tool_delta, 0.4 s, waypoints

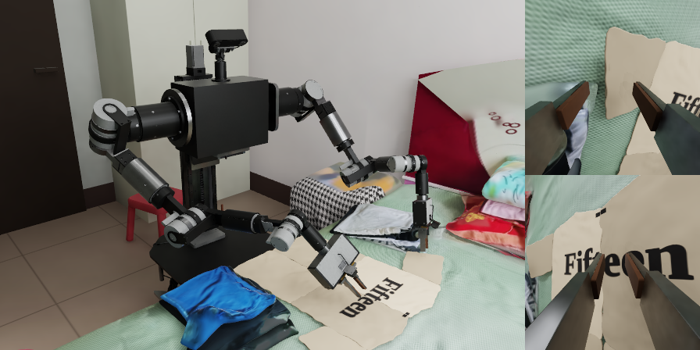R 287 739 1040, 65 76 -9, -63 47 -62, 23. L 566 733 1283, 5 95 -32, -50 -26 -83, 49. Base. Camera 798, 0 34 94, 100 0 0

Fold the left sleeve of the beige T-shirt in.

R500499500500500500499 L499502505504499491501 B500500500
